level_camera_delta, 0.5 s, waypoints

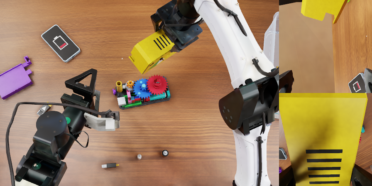R 78 715 380, -25 97 -2, 61 14 -78, 61. L -101 719 259, 38 25 89, -2 97 -26, 80. Camera 906, 1 95 31, 100 -1 0

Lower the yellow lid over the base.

R452489480493541509459 L524501509524519528514
